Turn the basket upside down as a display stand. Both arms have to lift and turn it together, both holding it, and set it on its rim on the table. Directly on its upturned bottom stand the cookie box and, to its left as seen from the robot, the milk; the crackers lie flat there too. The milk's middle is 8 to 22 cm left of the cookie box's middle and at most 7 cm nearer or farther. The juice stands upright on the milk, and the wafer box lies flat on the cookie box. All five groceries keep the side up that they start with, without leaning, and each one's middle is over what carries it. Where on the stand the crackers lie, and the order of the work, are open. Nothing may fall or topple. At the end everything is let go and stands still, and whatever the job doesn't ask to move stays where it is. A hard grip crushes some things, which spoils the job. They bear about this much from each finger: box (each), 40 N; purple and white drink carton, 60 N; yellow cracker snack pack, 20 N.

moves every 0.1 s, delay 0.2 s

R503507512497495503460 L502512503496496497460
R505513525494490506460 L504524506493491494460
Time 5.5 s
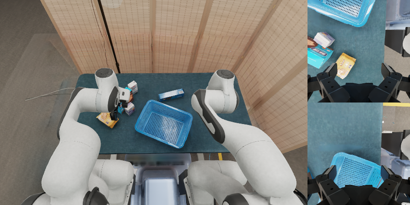C559 R570710354499600496498496400085e571622240 L447709354497600498498498400085e445622239

R508520532489482514460 L504531510486484488460
R507521529487475520468 L505527511483479483468
R508522518491475526478 L505522510482477481478
R508525512495476528488 L506522509484477482488
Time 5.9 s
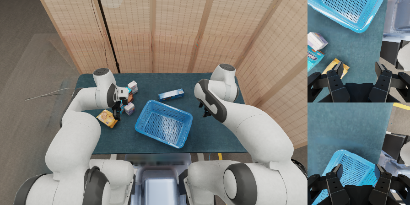C559 R572717362488598483521486403057e573617258 L448719356512598484515482403058e444618252

R506528499501479531500 L508523507485477482500
R505528494505482532500 L507523508485476481500
R504525487511486533500 L506522509486475481500
R503523483514488532500 L507522509487475481500
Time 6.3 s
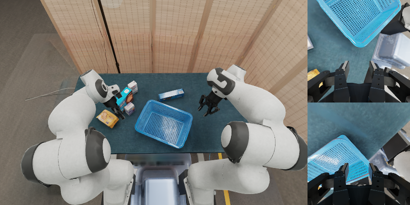C559 R575728365457585469557499418040e577616283 L451729359547584473539453421040e441615274

R500521480520492531500 L508521508487475481500
R499520480523494530500 L508521508487475481500
R499519479526498527500 L508521509488475481500
R499519480528501524500 L508521509489475481500
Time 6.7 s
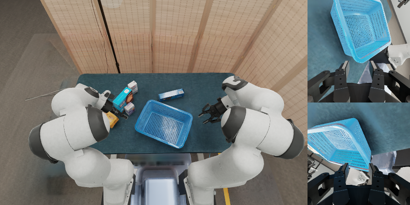C559 R576738357425563477559547434040e580618294 L454739362577561482547427451040e438618292

R496518481531505520500 L508521508491477483500
R494517481532507519500 L509520507492479484500
R493519482530508514500 L511516506495486490500
R492521483527509510500 L510516504498493494500
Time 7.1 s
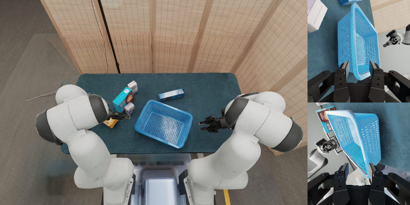C559 R575745348407537502534587464040e586622302 L457748365593537506537409480040e433623307

R489518490516506505500 L506507504499498498500
R488513496507503503500 L502502502
R494506503 L499499502
R498502503
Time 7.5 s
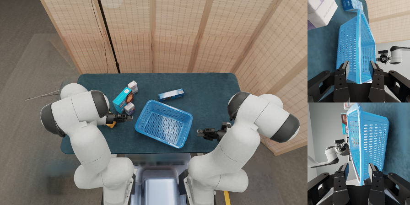C559 R571753341404521521519598490040e592628311 L460753366595530514531406487040e432627314

hold
hold
hold
hold
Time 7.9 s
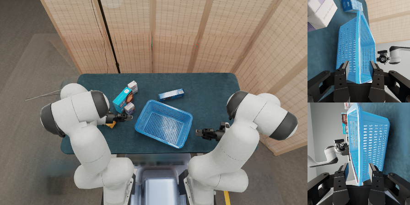C559 R570754342404520521519598492040e592629313 L460752367594530514531406487040e432627314

R494502503 L506502501
R488503505 L512504502
R479506508 L520507504500499500500
R476506509500499499500 L523508505
R478506507 L521507504
R482504505 L516506503
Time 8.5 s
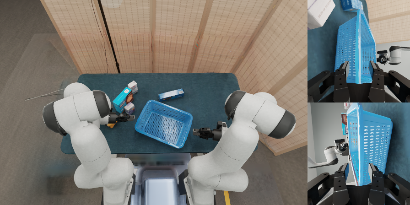C559 R565755344404520521519598492040e590629314 L465754368595529514531406487040e433628315

R488503503 L511504502
R491502502 L509503501
R496501502500500500460 L505502501501499500460
R498500501500500500460 L502501500501499500460
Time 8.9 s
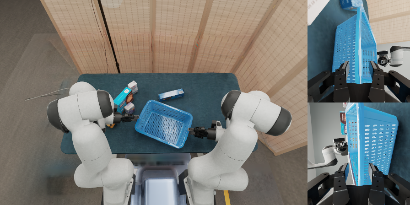C559 R558756346404520521519598492040e588629315 L471756369595529514531406487040e435628317

R499500500500500500463 L501501500500499500463
R500500500500500500473 L500500500500499501473
R500500500500500500483 L500500500500499501483
R499500500500500500492 L501500500500500500491
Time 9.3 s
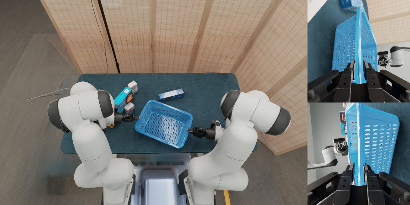C559 R557757346404520521519598492013e588629316 L472757369594529515531406487013e436628317

R500500500500500500492 L501500500500500500491
R500500500500500500492 L501500500500500500491
R499488500 L501488500
R500476500 L501475500
R501462503495498503492 L501460497494500501491
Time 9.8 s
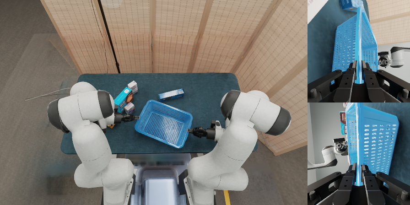C559 R557756346404520521519598492009e587628314 L472756369594530515532406487010e436627315

R502460505491497506492 L501456494488500502491
R504471509485496510492 L502463494481500503491
R505483509480497512492 L503473494475501503491
R505492510479498513492 L504482495472501501491
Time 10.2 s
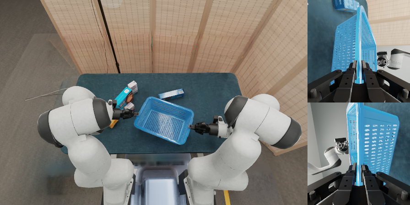C559 R558742348403516517513597482008e586623305 L472741369594533513533406500009e438620301

R504494511478499514492 L504483497471501500491
R504496512477499513492 L504485497471500499492
R504498513477500512493 L505487498471499499492
R504500513476500510493 L506489499471498497492
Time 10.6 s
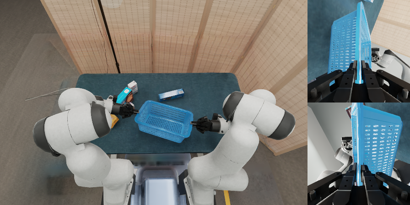C559 R560738352401502511496587451008e588628313 L473733368593536500534415540008e439618295

R504499513476501510493 L506490499471497496493
R503500514476500508493 L506491500472496495493
R502501514475500507493 L505492501472495494493
R502501514474500506493 L505492503472493493493
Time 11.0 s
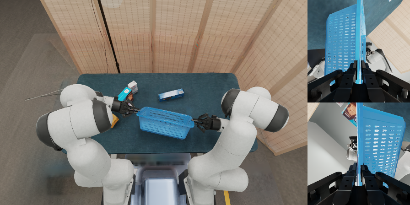C559 R562737356401492513485561423007e591634321 L475729368595530490527439575007e438620300

R502500514474501505494 L506493503472492493493
R502500514474501503494 L506494503473491493493
R502500514474500502494 L505494503474490493494
R501500514474500501494 L505496503474488492494
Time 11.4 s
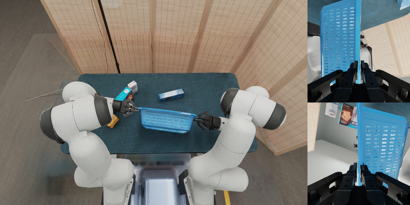C559 R563738362402490517481525405007e591635323 L476728370598517492512475596007e437622306

R501500514474500500494 L505496504474487492494
R501500513474500498494 L504498504475487493494
R500499512473499497494 L504499504475486494494
R499500512473499496494 L503500504475485495494
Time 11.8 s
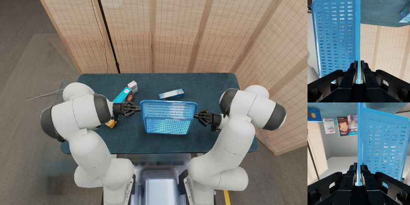C559 R565738367402497521480486403006e589633321 L477727372600506507492515599007e436623307

R499501511473499496494 L503500503475485496494
R500505510473499495494 L503504503475486497494
R501507511473499493494 L503509504475486498494
R501512510474498492494 L503515503475487499494
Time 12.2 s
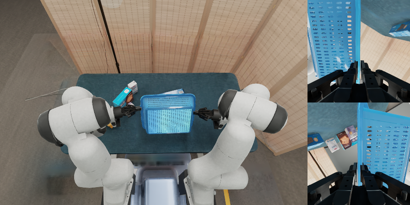C559 R565738372402511518479449417006e585630317 L477729374596506527474552582006e437621303

R501514509474498492494 L503518503476488499494
R501520508475499492493 L503523503477490500494
R501523508476499492493 L503526503477491501494
R500525507477498492493 L502529502477493502494
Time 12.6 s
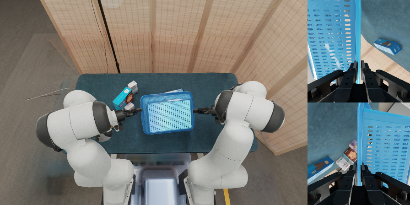C559 R566743376404527509473423442007e582629317 L478738375590517541462578550007e439619299

R501525507477498491493 L502530501477494502494
R501528506478499491493 L502533502477496503494
R500530505480499490493 L502536503478497504494
R500533503484499492493 L502537502483498504494
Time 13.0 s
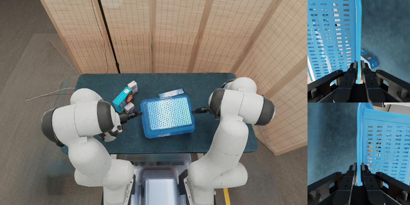C559 R566753379409540495462412471007e579634324 L478751375584535541456589515007e441621303

R500533502487498493493 L502536501486499503494
R500527501493499496493 L502528502492500502493
R501522501498499497493 L502521503497501501493
R500510500 L502508502
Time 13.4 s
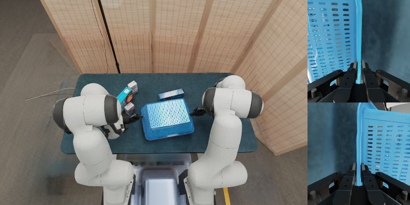C559 R566767380414548485453412490008e576640332 L477767375581548534451587491007e443625313

R500504500 L501501501
L501496502
L501497501
L501498501
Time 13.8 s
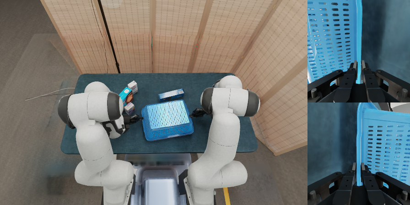C559 R566771380415550484451413491008e576643334 L478771375580550532451586490007e443628318

L501498501
L501498501
L501498501
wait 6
R499504500 L501505500
R499509500 L501509500
R499513500 L501514500
R499512501 L501514501
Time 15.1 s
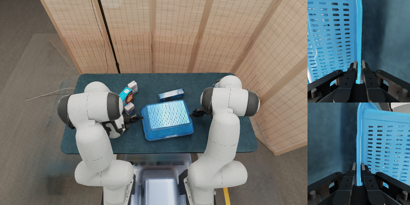C559 R566772380415550484451413491008e576644335 L478771375581549532451587490007e443629318

R499509501 L501511501
R499506501 L501508501
R499502501500501500514 L500504500501500500514
R500499502500501500512 L499501500501500500512
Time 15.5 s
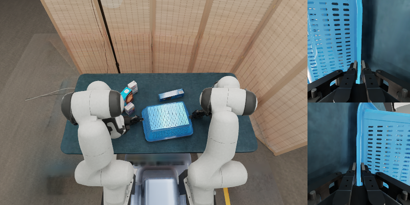C559 R566777380415550483451413491008e576647337 L478776375581549532451587490007e443632323

R500498502500501500512 L499500500500499500512
R499497501 L499501499500499501509
R500497501 L498502499
R500497501 L498502498
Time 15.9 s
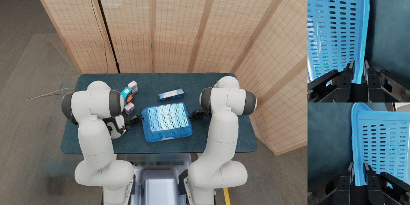C559 R566777380415550483450414491020e576647338 L478776375581548533452587491019e443632323

R500498501 L498502498
L499502499
hold
hold
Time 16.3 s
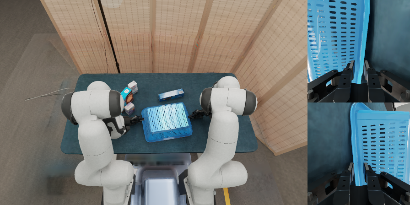C559 R566777380415550484451413491020e576647337 L478776375581549533451587491019e443632323

hold
hold
R510494502 L491495497
R519489503 L482489493
R520466502502498499500 L481469494501502501500
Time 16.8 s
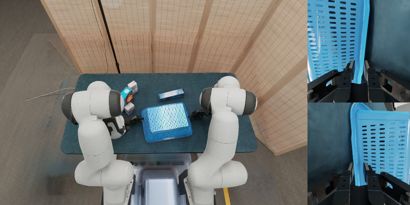C559 R567776380415550484451413491020e576646337 L477777375580549533451586491019e443631322

R513448500503497498500 L486454496503503503500
R510443499510494490540 L483458500512511515540
R513452498516490483540 L475472499520519524540
R515460496517487480540 L469483501521524527540
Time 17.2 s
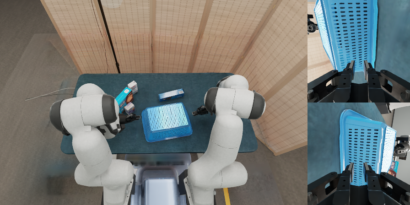C559 R574760382417553485449416485021e578638328 L470763374579552532445584499021e441624309

R517460496517486481540 L468487501521527527540
R523461498516485481540 L466490502520529527540
R524461497515484481534 L466491502519530526536
R526462498513483480525 L465493502516533525527
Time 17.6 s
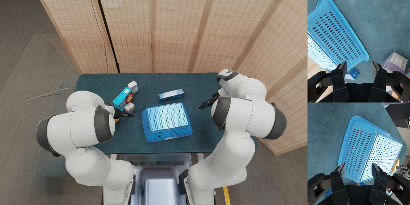C559 R580741382437577488435440453055e576622304 L458755375564572526426548548054e442617292

R527463499513483479516 L464494502514534525518
R531466498511482479506 L462496503511535524508
R533467498510482479500 L463497502510536523500
R539472499507481479500 L463498502507538522500
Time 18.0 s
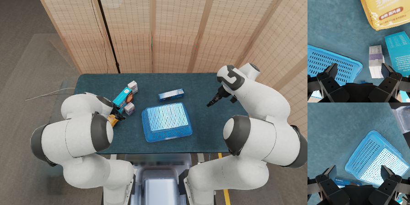C559 R591725382464593493439471426085e579616283 L443753376544588517452507587085e441616286

R543476500506481479500 L463498503505539522500
R539492500504487485500 L463501503502539521500
R533504500503492490500 L462503504500540520500
R521512499501495495500 L463508504498533515500
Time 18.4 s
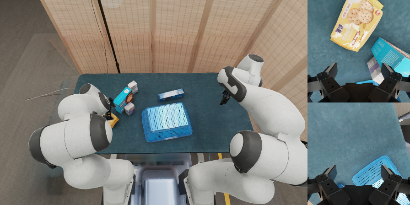C559 R607713382493600498457495410085e580616273 L428752376520598508511490599085e441616286

R511511502501498497500 L465510504497525512500
R503506503 L477512502498514507500
R502502502 L489511502499504503500
R502499501 L497505501
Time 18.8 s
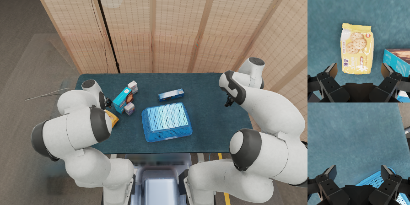C559 R614717382499600500462499407085e580616273 L414755377501600500554499584085e439617291

R502498501 L498501501
R502498501 L498499502
R502499501
hold
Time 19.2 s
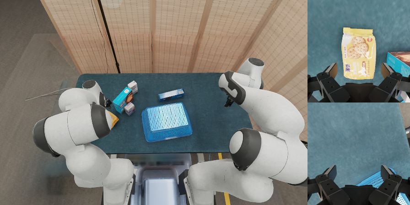C559 R614718382499600500462500407085e580616274 L413757378500600499556501583085e439618294

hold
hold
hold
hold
